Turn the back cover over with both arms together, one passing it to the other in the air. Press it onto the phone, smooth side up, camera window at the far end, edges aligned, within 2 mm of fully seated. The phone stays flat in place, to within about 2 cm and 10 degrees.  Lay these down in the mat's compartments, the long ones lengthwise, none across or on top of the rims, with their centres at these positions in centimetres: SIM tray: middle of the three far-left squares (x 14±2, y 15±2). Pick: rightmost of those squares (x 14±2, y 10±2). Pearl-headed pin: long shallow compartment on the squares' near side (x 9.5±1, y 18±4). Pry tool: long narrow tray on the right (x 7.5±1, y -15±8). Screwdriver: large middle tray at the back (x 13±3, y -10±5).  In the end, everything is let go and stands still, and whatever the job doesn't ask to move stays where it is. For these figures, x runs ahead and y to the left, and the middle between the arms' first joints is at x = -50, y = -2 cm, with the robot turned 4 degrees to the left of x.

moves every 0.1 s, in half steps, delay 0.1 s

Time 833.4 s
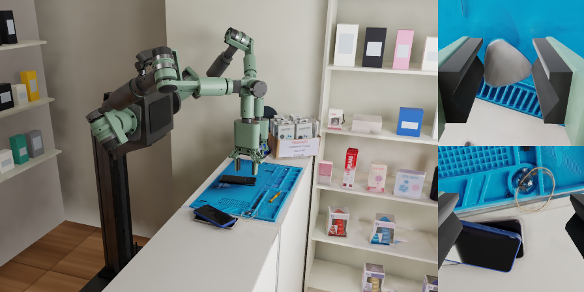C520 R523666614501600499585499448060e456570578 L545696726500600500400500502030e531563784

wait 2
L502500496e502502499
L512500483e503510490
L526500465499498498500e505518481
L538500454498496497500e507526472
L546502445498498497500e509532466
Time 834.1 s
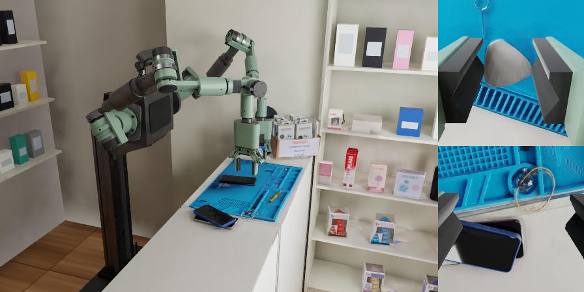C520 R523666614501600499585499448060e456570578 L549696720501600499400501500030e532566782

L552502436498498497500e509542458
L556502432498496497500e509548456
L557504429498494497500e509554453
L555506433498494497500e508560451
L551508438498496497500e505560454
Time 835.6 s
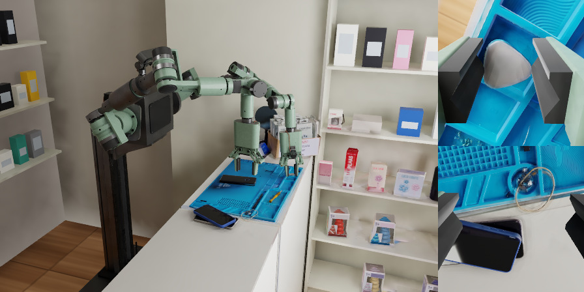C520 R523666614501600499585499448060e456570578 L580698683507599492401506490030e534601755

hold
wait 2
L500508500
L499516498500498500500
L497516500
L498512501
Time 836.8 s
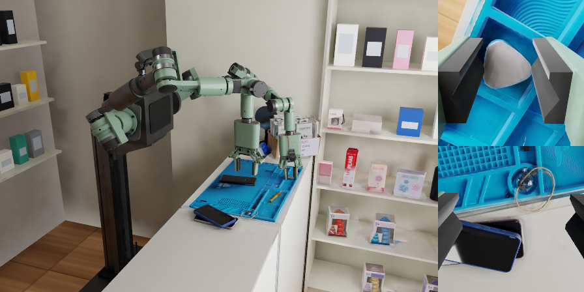C520 R523666614501600499585499448060e456570578 L579701683507599492401506489030e535603755

L500502500500500500505
hold
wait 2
L500490500
L500482500
L500480500500500500524
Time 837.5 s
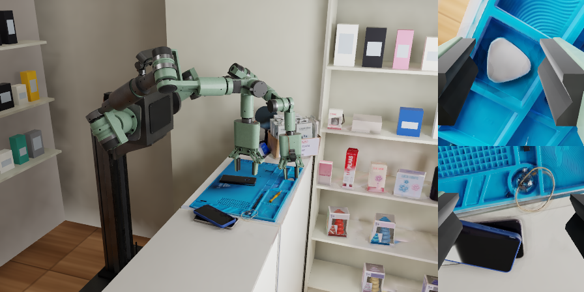C520 R523666614501600499585499448060e456570578 L580701683507599492401506489038e535603755

L500480500500500500524
L500480500500500500518e505498506
L500480500500500500505e505500506
L500488500
L500496500
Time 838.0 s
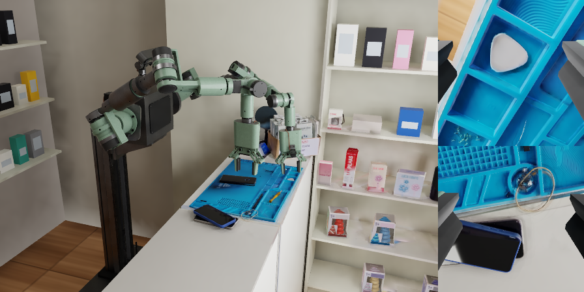C520 R523666614501600499585499448060e456570578 L579696683507599493401506490061e535601756

hold
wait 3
L497500500498498501500e500498500
L486500498500492503500e494488499
L470500497501484504500e488476494
L458504501501476504500e482460496
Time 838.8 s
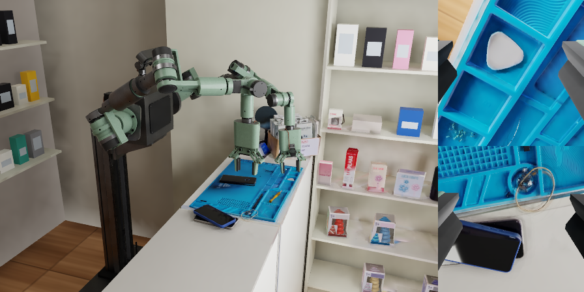C520 R523666614501600499585499448060e456570578 L577696683506600493401505484061e534599756

L451504512502468506500e478450497
L450504523503460508500e470444497
L453506534503454508500e466440498
L458506547505446506500e463438501
L467502555504440505500e460438500
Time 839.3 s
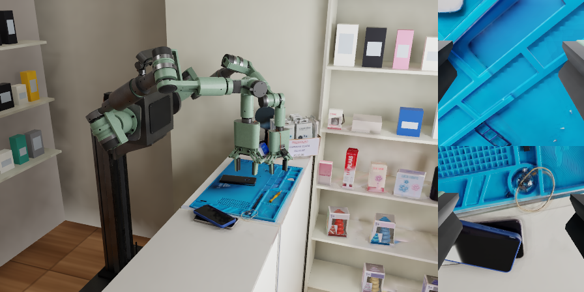C520 R523666614501600499585499448060e456570578 L564698689501600497414500448061e527586755

L475500559502440503500e458440501
L482496562502440503500e461448502
L488494557501442502500e464456502
L495492549502450499500e468464501
L499492538502462499500e476474501
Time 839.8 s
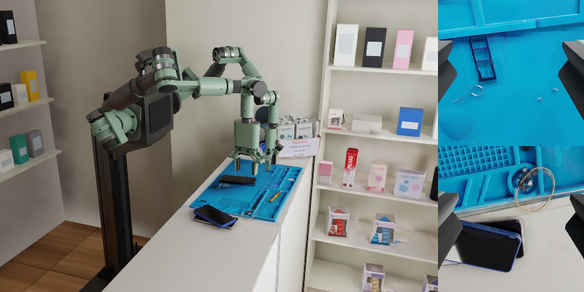C520 R523666614501600499585499448060e456570578 L558698705499600500455500410061e517572755

L500496523500478500500e486486501
L500498507498492501500e496494501
hold
hold
hold
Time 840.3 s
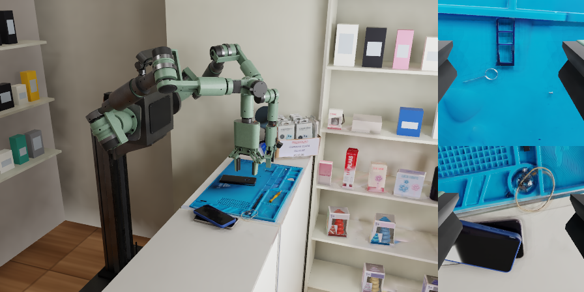C520 R523666614501600499585499448060e456570578 L558697709499600500468500405061e514569755

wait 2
L500508503500500500495
L501514504500502500495
L501512504500502500495
L501510502500500500492
L500510500500500500492e518504511
L501510502500502500492e522504516
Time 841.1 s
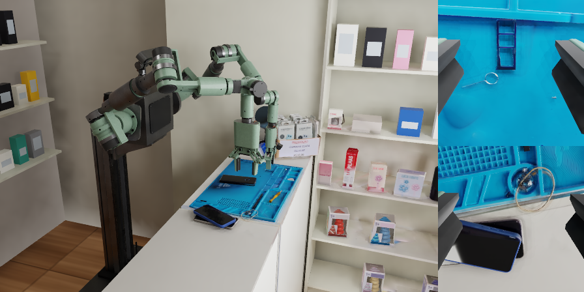C520 R523666614501600499585499448060e456570578 L558699709499600500468499405051e515570755

L501510502500502500492
L501510502500500500492
L500510500500500500492
L500512500500500500492
L500512500500500500492e518508511
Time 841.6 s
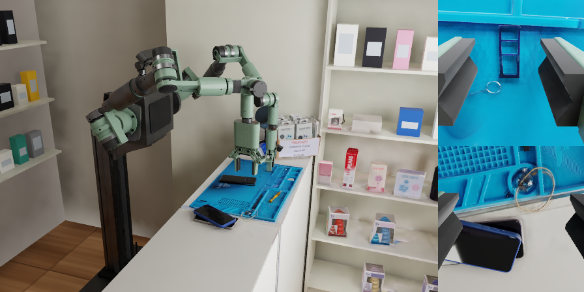C520 R523666614501600499585499448060e456570578 L559702709500600499467499406037e518571757

L500512500500500500492e520508513
L501510502500502500493
L500508503500500500494
L500506500
hold
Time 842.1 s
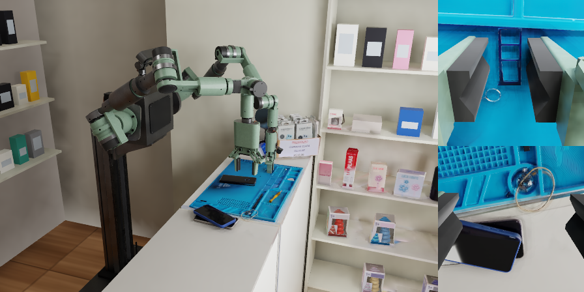C520 R523666614501600499585499448060e456570578 L559704709500600500467500406023e520572758

L498502501500500500495e510504507
L498502501500500500495e512502509
L503500500500500500492
L500500500500500500492
L498502501500500500492
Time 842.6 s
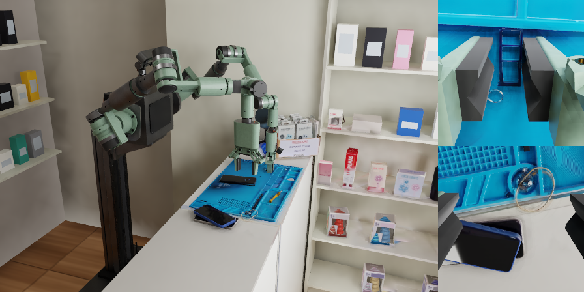C520 R523666614501600499585499448060e456570578 L559704710500600500467500406016e521572759

L500500500500500500494
L499500498500500500495
L499502498500500500495
L498492501500500500506
L498480501
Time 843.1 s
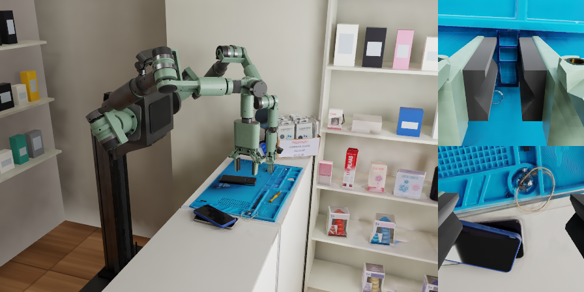C520 R523666614501600499585499448060e456570578 L559704710500600500467500406013e521572759

L500474500
L500472500
L500484500
L500484500e510496513
L500476500e511492517
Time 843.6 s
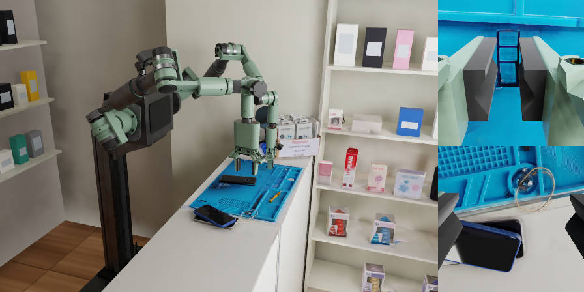C520 R523666614501600499585499448060e456570578 L559699709500600500467500406013e520570760

L500484500
L500496500
hold
hold
L505500494e507508500
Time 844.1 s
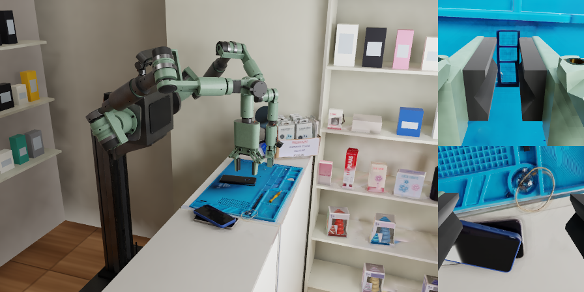C520 R523666614501600499585499448060e456570578 L559697709500600500467500406013e521569762

L525500476499504498500e516526495
L548504461496506498500e528546491
L563506454496506498500e539562488
L575506456498504497500e540574487
L577508466496502495500e537576489
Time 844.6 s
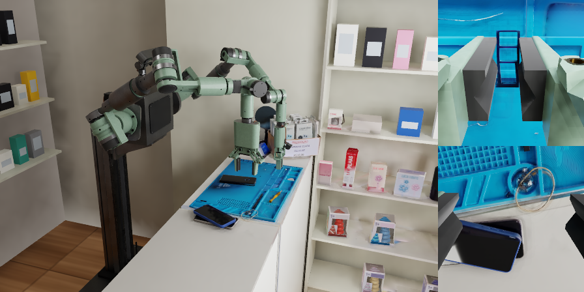C520 R523666614501600499585499448060e456570578 L571696700502600497463498407013e527579760

L571512481e534568495
L558508491498498497500e525558496
L536506501e514530502
L512504503e506514501
hold
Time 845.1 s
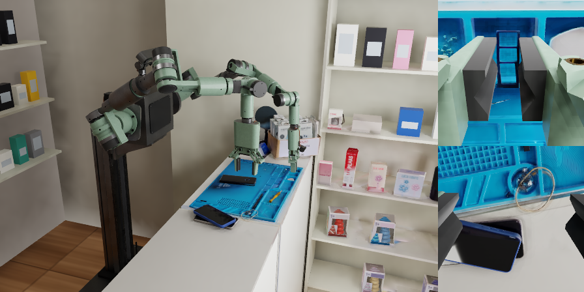C520 R523666614501600499585499448060e456570578 L585698696505600495463497407013e534593759

hold
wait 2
L502506499
L500512497
L500512497
L502510499
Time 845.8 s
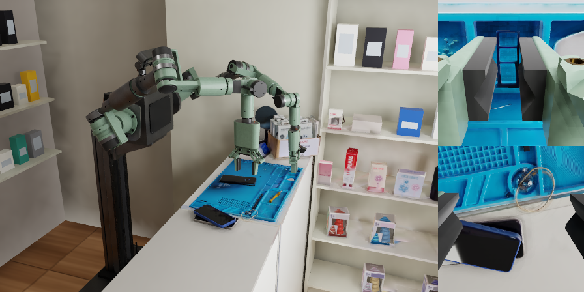C520 R523666614501600499585499448060e456570578 L585699696505600495463497407013e534594759

L501510504
L501510504
L501506502
hold
L500502500500500500514
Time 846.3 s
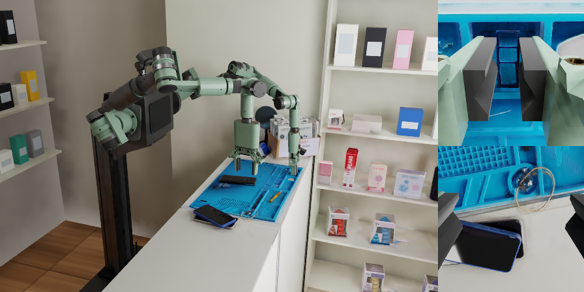C520 R523666614501600499585499448060e456570578 L585701696505600495463497407013e534595759

L500500500500500500508
hold
hold
hold
hold
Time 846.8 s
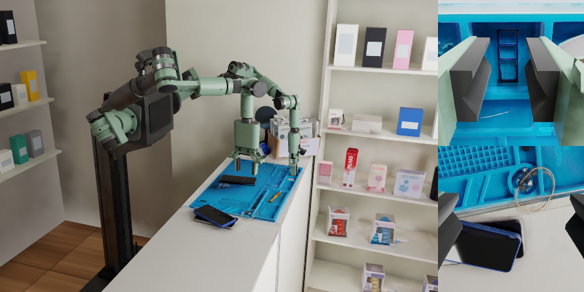C520 R523666614501600499585499448060e456570578 L585702696505600495463497407022e534595759

L498492501
L500484500
L500480500500500500540
L500480500500500500540
L500480500500500500530
L500482500500500500511
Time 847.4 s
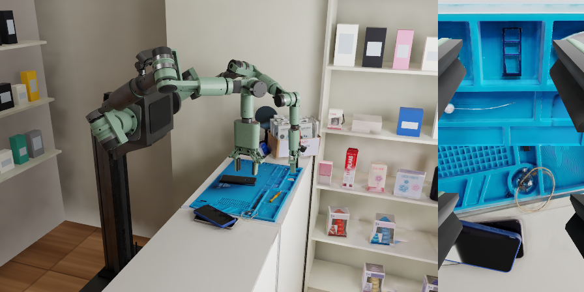C520 R523666614501600499585499448060e456570578 L586698697505600496463498407056e534593759

L499488498e506500508
L499496498e508504507
hold
hold
hold
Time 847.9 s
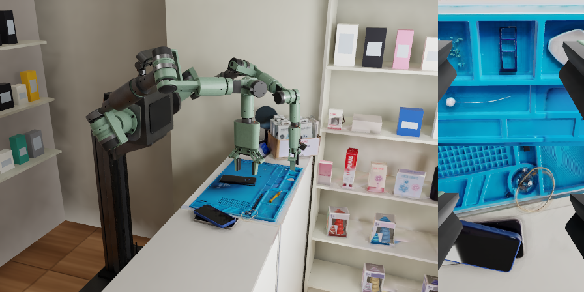C520 R523666614501600499585499448060e456570578 L585695696505600495463497407061e534590761

hold
L498480514e499480508
L493432550504500502500e493432533
L481384587505500504500e480386560
L464368608506500505500e469364581
L456380604505498506500e465382582
L465422569e472422559
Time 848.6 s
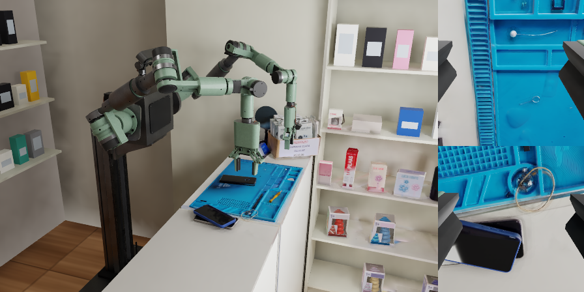C520 R523666614501600499585499448060e456570578 L580676713502600499462500407061e531572772

L487468525e487468525
L498494504
hold
hold
hold
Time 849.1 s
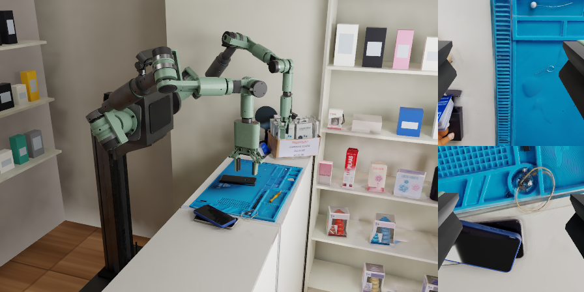C520 R523666614501600499585499448060e456570578 L576666723500600500463500407061e527562780

hold
hold
hold
hold
hold
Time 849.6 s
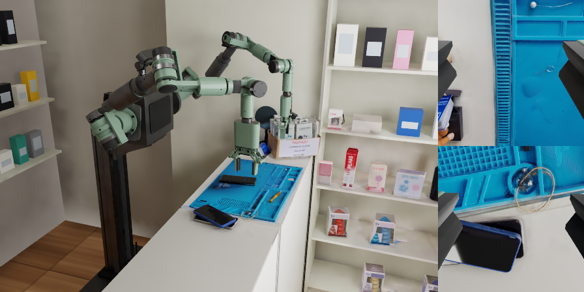C520 R523666614501600499585499448060e456570578 L576666722500600500463500407061e527562780

hold
hold
hold
hold
hold
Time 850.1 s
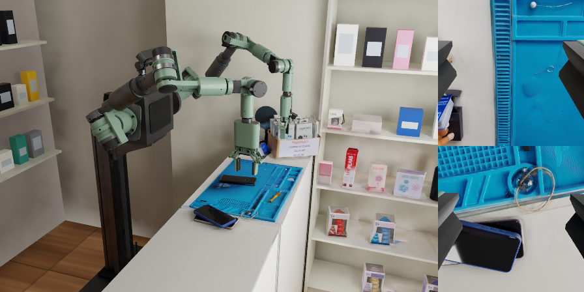C520 R523666614501600499585499448060e456570578 L576666722500600500463500407061e527562780

done
